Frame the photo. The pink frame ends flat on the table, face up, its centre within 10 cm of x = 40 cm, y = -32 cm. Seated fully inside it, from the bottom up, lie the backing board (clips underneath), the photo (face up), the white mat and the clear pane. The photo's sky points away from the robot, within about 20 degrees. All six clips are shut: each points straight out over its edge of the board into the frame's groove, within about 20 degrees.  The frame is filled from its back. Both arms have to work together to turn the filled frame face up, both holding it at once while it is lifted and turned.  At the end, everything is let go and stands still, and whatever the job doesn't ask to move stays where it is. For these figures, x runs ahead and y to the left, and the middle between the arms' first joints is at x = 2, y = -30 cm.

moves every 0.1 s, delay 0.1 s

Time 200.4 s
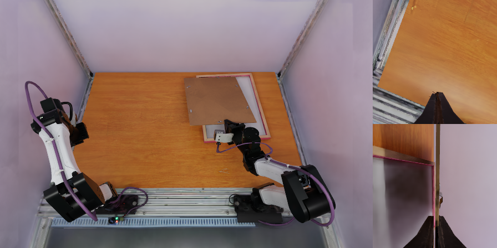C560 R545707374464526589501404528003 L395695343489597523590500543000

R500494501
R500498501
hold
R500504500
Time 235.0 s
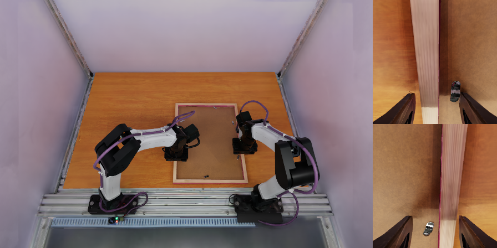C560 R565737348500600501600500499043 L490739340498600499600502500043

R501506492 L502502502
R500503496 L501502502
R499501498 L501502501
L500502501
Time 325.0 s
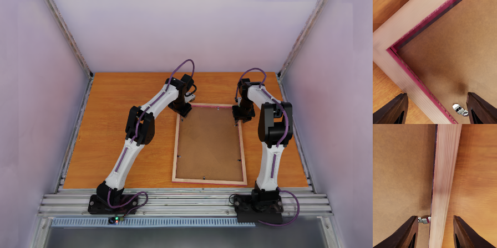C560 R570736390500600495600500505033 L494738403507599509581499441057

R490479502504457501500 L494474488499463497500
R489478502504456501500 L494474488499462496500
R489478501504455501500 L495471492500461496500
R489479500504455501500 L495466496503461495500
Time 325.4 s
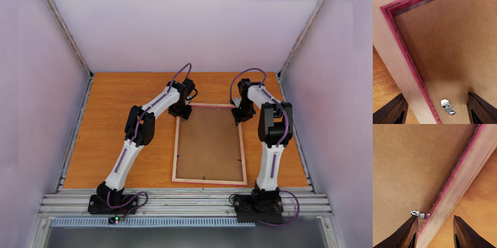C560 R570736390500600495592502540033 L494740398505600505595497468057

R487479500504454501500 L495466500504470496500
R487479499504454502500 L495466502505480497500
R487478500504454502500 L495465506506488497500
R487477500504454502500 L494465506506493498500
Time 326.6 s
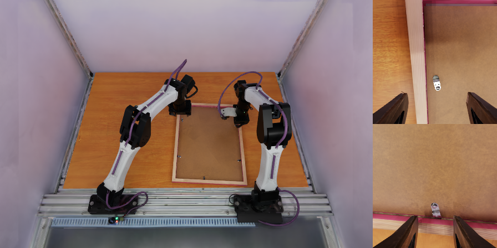C560 R567736387502600494496506600033 L495730396508599511600492496057

R490478503505487502500 L496504501
R490478502505492502500 L498504502
R490478503505495502500 L499503502
R490478502504496502500 L501503501
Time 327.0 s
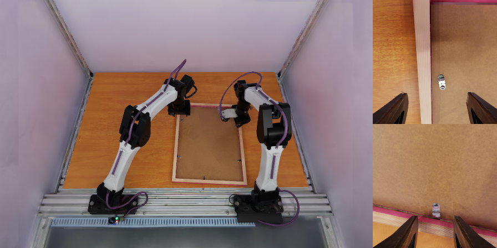C560 R566736387501600495484506599033 L494730396507599510600494497057

R491480502504497502500 L502503501
R494487501 L501504501
R497494500 L501505500
L500506499
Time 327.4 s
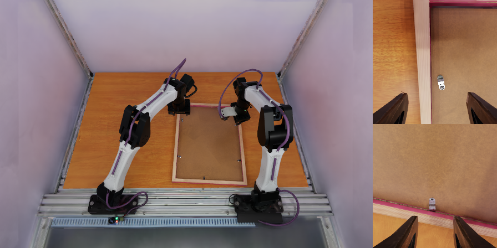C560 R564731387501600499480501598033 L494730397507599511600493497057

L500506499
R499500502 L500506499
R499501503 L500506499
R499502501 L500505499
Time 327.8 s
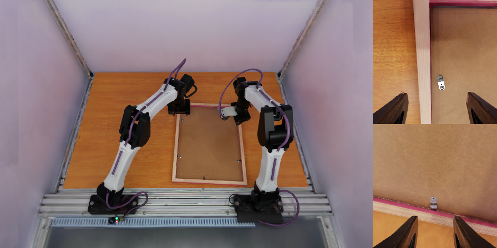C560 R564730387501600499480501598033 L494730397507599511600493497057

R499503501 L500504500
R499503500
R499503500
R499503500
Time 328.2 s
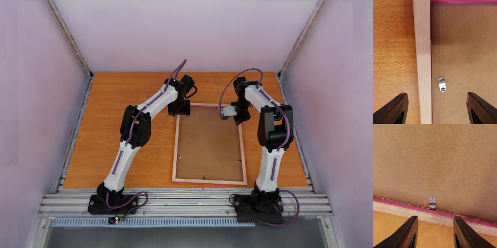C560 R564730388501600499480501598033 L494731397506599510600494497057

R500503500
R500503500
R500510499499501500485 L499507500499500500489
R500516498499502499485 L497513499498500501489
R501521497499502499490 L496517499497500502493
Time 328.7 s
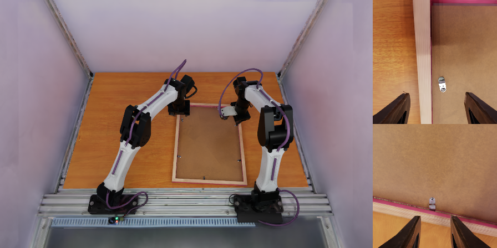C560 R564730388500600499480501598023 L494731397506599510600494497050

R501521495 L496516498497500502500
R501522493 L496516498497500502500
R501520494 L497512499
R501519495 L498510500
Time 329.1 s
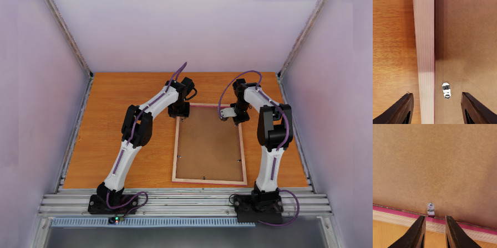C560 R564733388500600499481501598018 L493736396504600507600496497047

R501519495 L498510500
R501519494 L498512500499501501500
R501519494 L497514499
R501518493 L497514499
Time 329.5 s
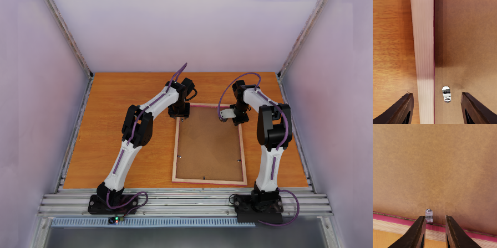C560 R564736388500600500481500598018 L493737396504600507600496497047

R501515494 L497510499
R502512493 L498507499
R501510493 L498505499
R501510493 L497505499
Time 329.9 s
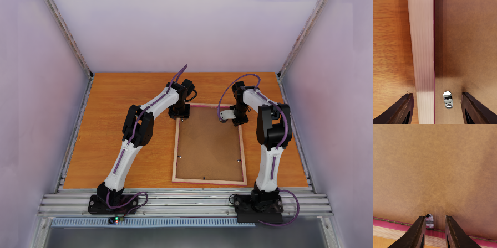C560 R564738388500600500481500598018 L493739396504600506600496497047

R502510493 L497505499
R502509494 L498504499
R501506496 L498503499
R501505496 L499502500
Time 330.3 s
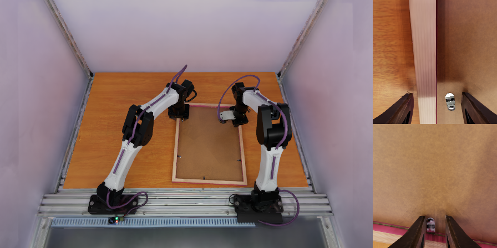C560 R564739387500600500482500598018 L493740396504600506600496496047

R501505496
R501504496
R501504496
R501504496
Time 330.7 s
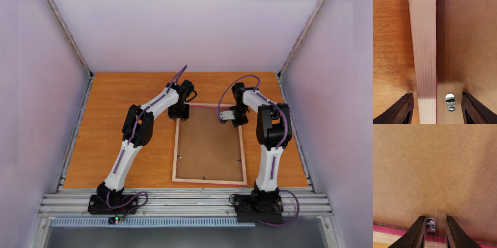C560 R564739387500600500482500598018 L493740396504600506600496496047

R501504496
R501504496
R501504496
R501504496
R501504496
R501504496
R501504496499500500482 L498501499499500500473
R501504496499500500482 L497501500499500501473
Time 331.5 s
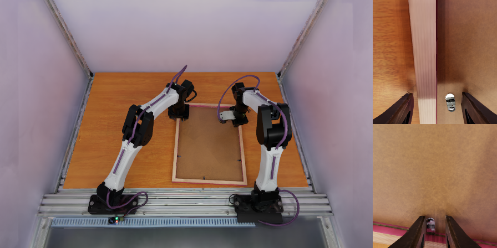C560 R564739387500600499482501598013 L493740396504600506600496496042

R500503499500500500492 L496501500499500501483
R502504499 L497502498498500501491
R502504499499505499500 L497501499499500501491
R502504499499510499500 L497501499499500501491
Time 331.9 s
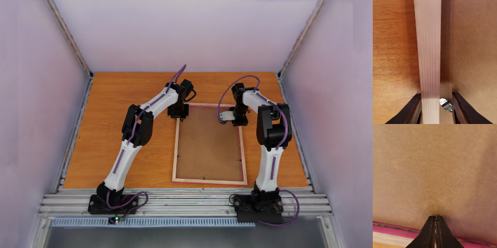C560 R564739386500600499483501598000 L492740397504600506600496496028

R502504499499515499500 L497501499
R502504499499518500500 L497501499
R502504499499519500500 L498501499
R502504499499519499500 L498501499
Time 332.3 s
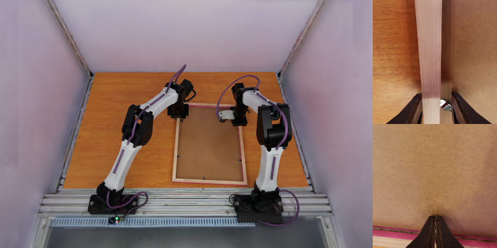C560 R564739386500600499495501600000 L492740397504600506600496496027

R502504499499514499500 L498501499
R502504499499509499500 L498501499
R502504498499505499500 L498501499
R502504498 L498501499
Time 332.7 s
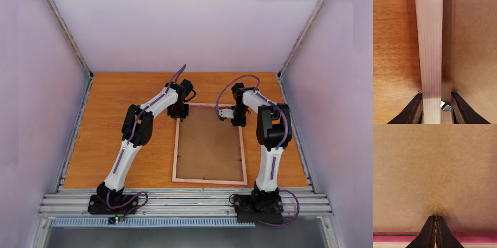C560 R564739387500600499508501600000 L492740397504600506600496496026

R502504498 L499501499
R502504498 L499501499499499501504
R502504498
R502504498
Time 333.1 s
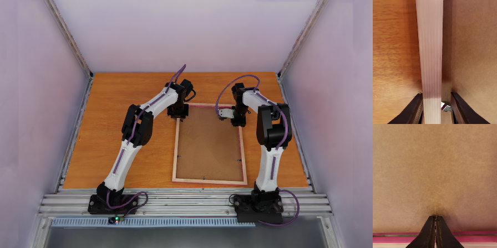C560 R564739387500600499510501600000 L492740397504600506600496496026

R502504498
R502504498
R502504498
R502504498
R502504498
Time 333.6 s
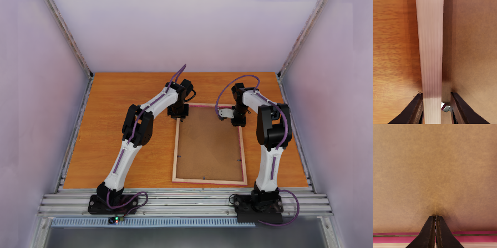C560 R564739387500600499510501599000 L492740397504600505600496496026

R502504498
R501504498
R502504498
R502504498
R502504498
R502504498
R502504498499498500517 L499500500500500500514
R503503498499496500517 L500500501500500500507
R503503498499496500515 L500491501
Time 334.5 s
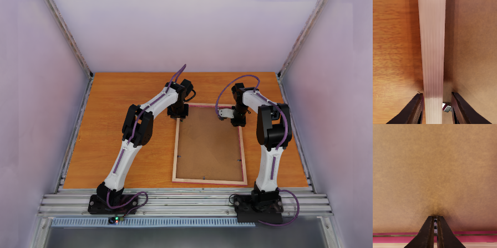C560 R564739386500600498510502599009 L491740397503600505600497496032

R503502502500496500500 L504481501
R502503502501496499500 L503472501
R502504502501497499500 L503463501
R502505502501497499500 L504465500503517499500
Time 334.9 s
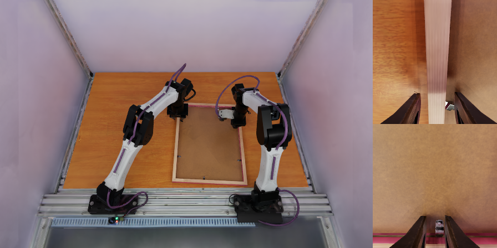C560 R564739386500600497509502600016 L491739397502600503600498497033

R503506502 L506472499504533499500
R502506502 L509480499504548499500
R502507502 L513481500505556497500
R502507502 L516481500506561497500
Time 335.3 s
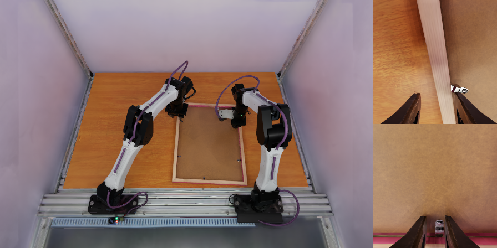C560 R564739386500600498509502600016 L489736396498600501597502474033

R502506502 L518482501507563496500
R502506502 L519481501507564496500
R502507502 L523477504508565494500
R502506502 L524476502508566494500
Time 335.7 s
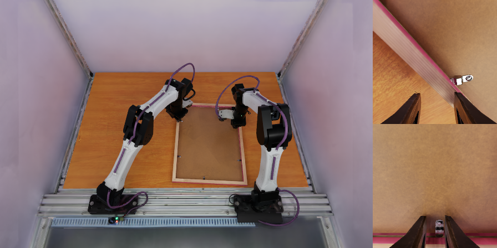C560 R564739386500600498509502600016 L488737395496600500571503430033

R502507502 L524476500508566494500
R502506502 L525476499508566494500
R502507502 L525476498507567494500
R502507502 L525476498507567494500
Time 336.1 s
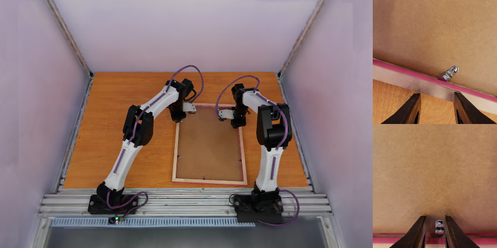C560 R564739386500600498509502600016 L489737394497600502524502403032

R502507502 L525476498507567494500
R502506502 L523476499507551493500
R502506502 L522476500507535493500
R503506502 L521476501506521492500
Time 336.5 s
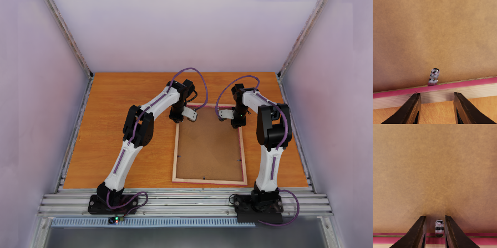C560 R564739386500600498509502600016 L490737394497600502474501404032

R503506502 L520476501506514492500
R502507502 L520476501506510491500
R502506502 L520476501506508491500
R502506502 L519476502505506492500
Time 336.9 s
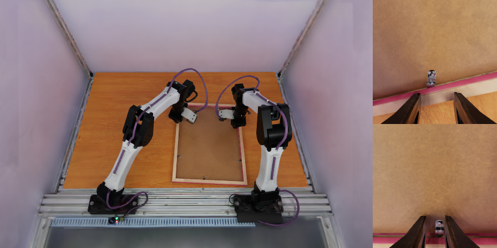C560 R564739386500600498509502600016 L491737393498600503464502407032

R502506502 L518476503505504492500
R502506502 L513478505504502493500
R502506502 L508482507504500495500
R502506502 L503488507503499497500
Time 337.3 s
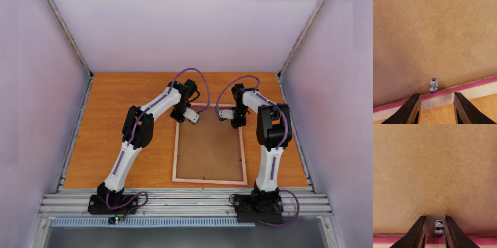C560 R564739386500600498509502600016 L495734393503600505459506409032

R502507502 L500495504
R502507502 L498501501
R502506502 L497503501
R502506502 L497503501
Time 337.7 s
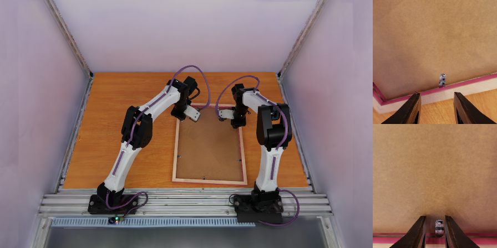C560 R564739386500600498509502600016 L496731394506600507459509409032

R502507502 L497503500
R502506502 L498503500
R502506502 L499503500
R502507502 L499503499
R502506502 L499503499
R502506502 L499503499
R502506502 L499503500
R502505501 L498512498498496501486
R501502501 L498522497497493502486
R501495501 L498528497496494502491
R501487501 L498533496495496503500
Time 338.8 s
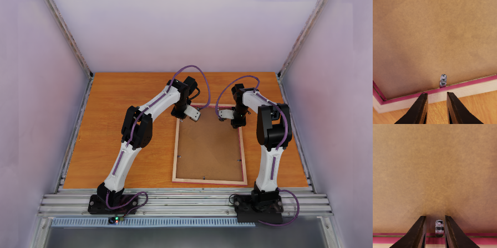C560 R564739386500600498509502600016 L496731394506600508461509408019

R501487501 L497531496495498503500
R501482502 L497532495495499504500
R501477503 L497530495495499503500
R501474503 L497529495495499503500
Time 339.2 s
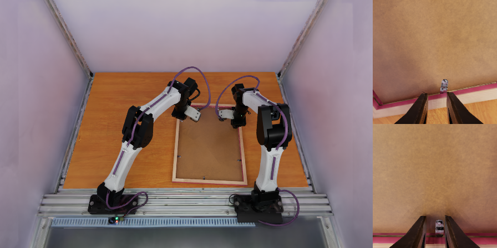C560 R564739385500600498509502600017 L497733394506600507463509407019

R501471504 L496528495495499503500
R501472505502498500500 L496528494495499504500
R500471506503498500500 L496527493495500504500
R500470508504498500500 L496525493495500503500
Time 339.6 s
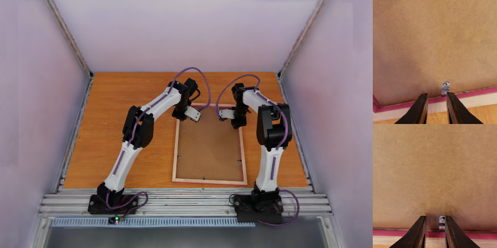C560 R564738384500600495509505599017 L497735395506600507464509407019

R500468509505498500500 L495524494496500503500
R500468510505498501500 L495524494496500503500
R500470509505498501500 L496521494496500503500
R500472509506498501500 L498514497497500502500
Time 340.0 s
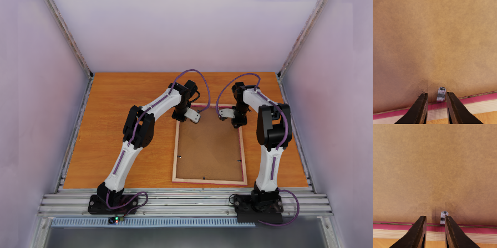C560 R564736384501600493509507599017 L496738394504600505464506407019

R500474509506498500500 L499506499
R500474510506498500500 L498504499
R500474510506498500500 L498504498
R500474510506498501500 L498504499
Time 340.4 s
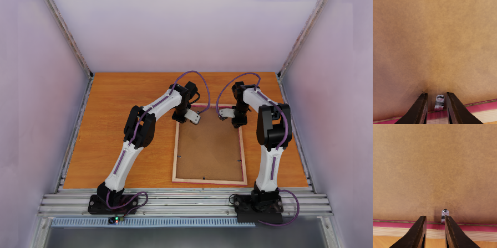C560 R564735384501600493508507599017 L496740393504600504464506407019

R500476509506498501500 L498504499
R500482506505499500500 L498503498
R500490503 L498503498
R500498501 L499503498
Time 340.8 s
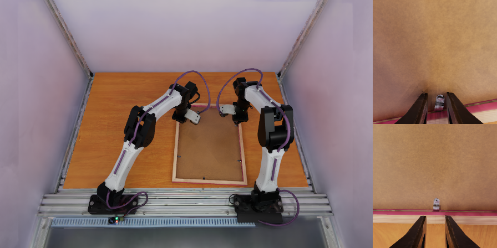C560 R564729386500600498507502600017 L496740393504600504464505407019

R501503500 L498503499
R501504500 L498503499
R501504500 L498503499
R500504500 L499503498
R500504500 L499503498
R500503500 L499503498
R500503500 L499503498
R500503500 L499503499
R500503500 L499503498
R502503498499515500525 L499504498499500501481
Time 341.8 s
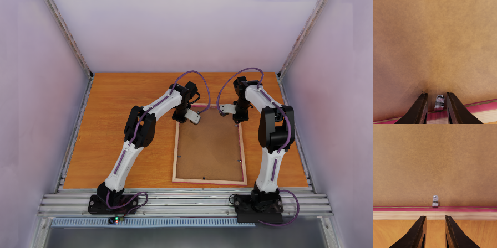C560 R564728386500600499507501600017 L496740393504600504464505407019

R504504496499530500525 L499504498499500501481
R505504494498543499516 L500504500500500500492
R505504492498551499500 L500504501500500500494
R507505490498555499500 L500504501500493500494
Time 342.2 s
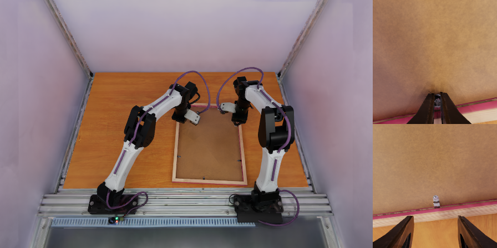C560 R564728386500600499528501596041 L496740393503600503464504407007

R509505488497557499500 L500503500500486499494
R510504488497558499500 L500504500499479499494
R511502490498559498500 L500504500499474499494
R511501489498560498500 L500503500499473499494
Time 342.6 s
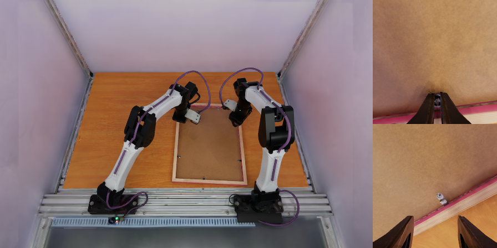C560 R565730385501600497570502572041 L496740393503600503474504404007

R511501487498560498500 L500503500499473499494
R511500487498560499500 L500503500499480499494
R512499487498560499500 L500503500499486499494
R509496491499545499500 L500503500499492499494
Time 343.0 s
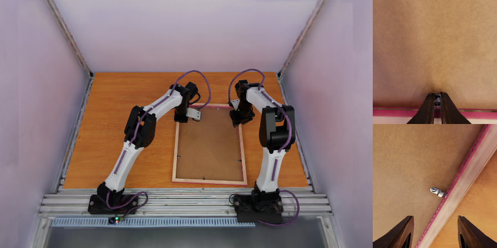C560 R567732383501600493596501528041 L496740393502600504494504400007

R506494493500530500500 L500503500500495499494
R503493494501517500500 L500503500500496499494
R502493495501510501500 L500503500
R502493494501507501500 L500504500
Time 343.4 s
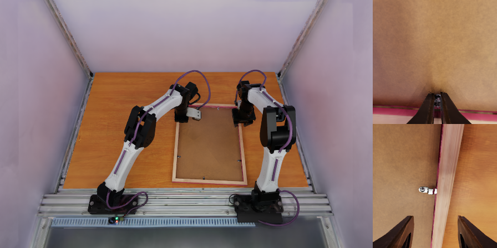C560 R568732382501600493600499501041 L496740393502600504498504400007

R502493495501505501500 L500504500
R502494496501504501500 L500503500
R502496498 L500503500
R502500498 L500503500
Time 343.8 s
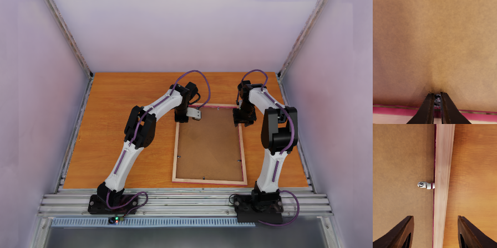C560 R569730381501600494600499496041 L496740393502600504499504400007

R500502498 L500504500
R499502499 L500504500
L500503500
L500503500
